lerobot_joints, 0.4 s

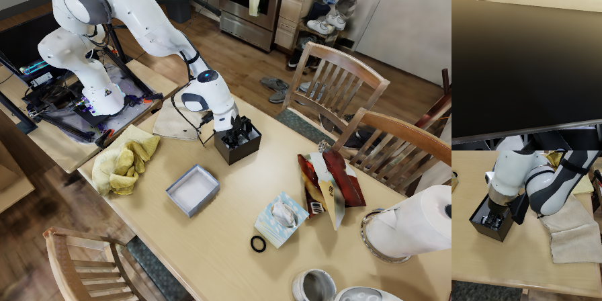R joints 12 36 3 -117 -3 177 33, 669 188 32, 39 13 -91, 20 95 22, 50. Camera 956 -307 836, -34 44 -83, 79 61 0
{"j1.pos": 11.7, "j2.pos": 35.5, "j3.pos": 3.5, "j4.pos": -116.6, "j5.pos": -3.4, "j6.pos": 177.2, "j7.pos": 33.0, "grip.pos": 56}

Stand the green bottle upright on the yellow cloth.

{"j1.pos": 7.7, "j2.pos": 25.8, "j3.pos": 6.8, "j4.pos": -122.4, "j5.pos": -2.5, "j6.pos": 173.0, "j7.pos": 30.8, "grip.pos": 11}
